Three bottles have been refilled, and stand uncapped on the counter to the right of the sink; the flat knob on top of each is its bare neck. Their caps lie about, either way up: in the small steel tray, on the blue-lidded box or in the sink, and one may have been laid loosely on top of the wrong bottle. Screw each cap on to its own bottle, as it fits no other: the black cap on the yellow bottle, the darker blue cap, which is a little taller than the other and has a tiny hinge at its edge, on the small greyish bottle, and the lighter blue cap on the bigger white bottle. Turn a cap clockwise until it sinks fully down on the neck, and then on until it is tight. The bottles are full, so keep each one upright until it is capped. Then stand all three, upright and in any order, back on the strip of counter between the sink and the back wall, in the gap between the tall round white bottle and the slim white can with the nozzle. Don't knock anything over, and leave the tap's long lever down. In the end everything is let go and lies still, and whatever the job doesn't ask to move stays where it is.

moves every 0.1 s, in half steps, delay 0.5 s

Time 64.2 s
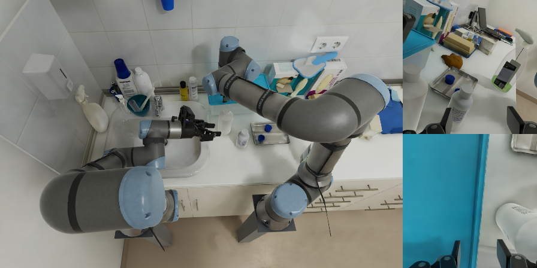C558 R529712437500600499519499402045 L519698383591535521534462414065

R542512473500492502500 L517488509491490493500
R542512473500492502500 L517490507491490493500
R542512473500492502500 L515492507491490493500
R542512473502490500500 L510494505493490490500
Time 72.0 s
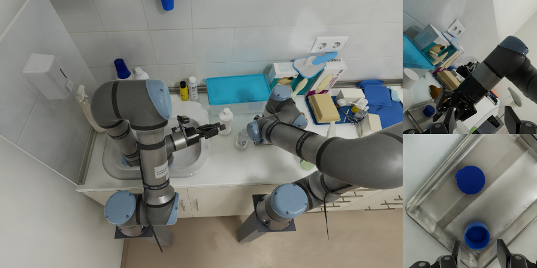C558 R578741401500600499573500432045 L524694387593500537526429434060

R500518502
R500516502
R500514500
R500514500
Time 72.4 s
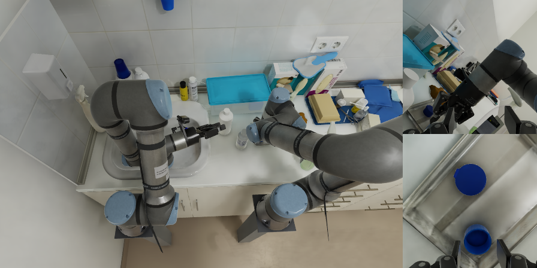C558 R578744401500600499573500432045 L524694387593500537526429434060

R500512500
R500512500
R500510500
R500510500
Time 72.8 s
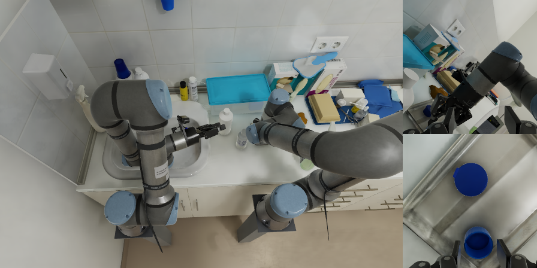C558 R578746401500600499573500432045 L524694387593500537526429434060

R500510500
R500510500
R500510502
R500510502
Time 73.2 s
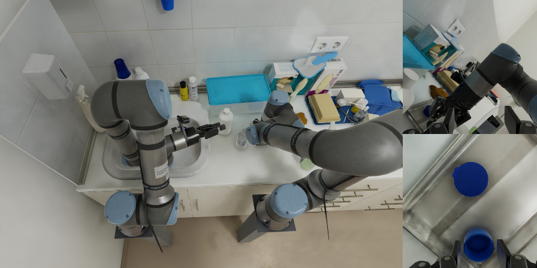C558 R578748401500600499573500432045 L524694387593500537526429434060

R500510502
R500508500
R500508500
R500508500
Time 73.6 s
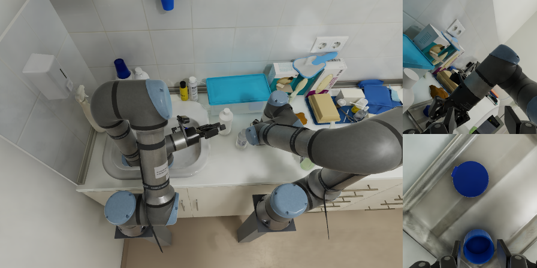C558 R578749401500600499573500432045 L524694387593500537526429434060

R500506500
hold
hold
hold
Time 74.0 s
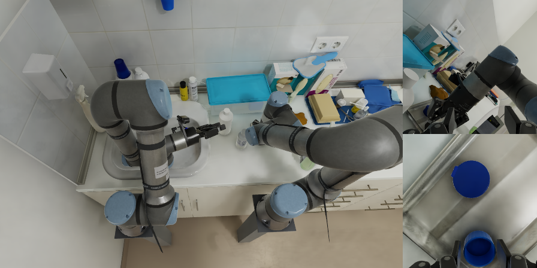C558 R578750401500600499573500432045 L524694387593500537526429434060

hold
R500500500500500500460
R500500500500500500460
R500500500500500500460
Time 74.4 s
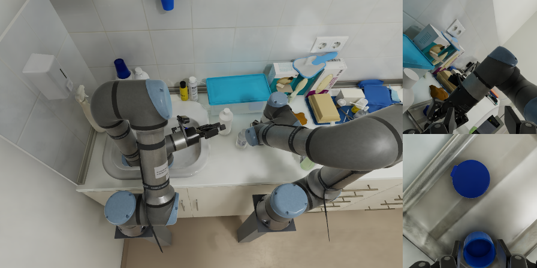C558 R578750401500600499573500432045 L524694387593500537526429434060

hold
R500500500500500500464
R500500500500500500464
R500488500500500500464 L502500502
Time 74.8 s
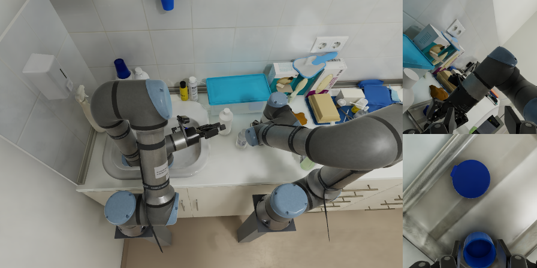C558 R578751401500600499573500432045 L524694387593500537526429434060

R500476500
R498464500 L504500504
R498454502500500502490 L506500506
R496456504 L506500506
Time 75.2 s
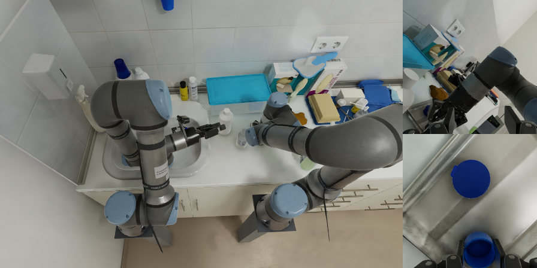C558 R578751401500600499573500432036 L524694387593500537526429434060

R492454503499498510490 L506500506
R486454503495496516490 L506500506
R482454501494496523490 L506500506
R478452502490494527490 L506500506
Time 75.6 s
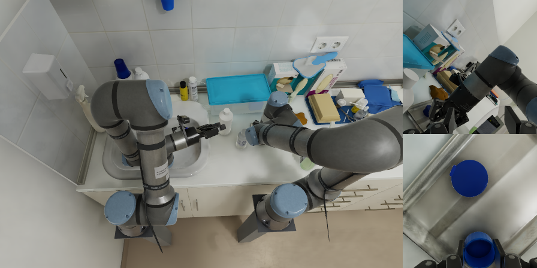C558 R578748401500600499573499432036 L524694387593500537526429434060

R482462501493496521490 L506500506
R480464503492494525490 L506500506
R478464504492494527490 L508500505
R474460502490492533490 L509500507
